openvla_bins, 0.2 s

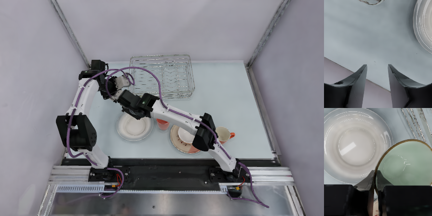R -126 21 910, -34 0 94, 51 -84 18, 4. L -275 -79 966, 25 13 96, 33 92 -21, 37. Camera 955, -2 -52 -86

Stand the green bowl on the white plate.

117 142 134 128 122 117 0 128 128 128 128 128 128 108
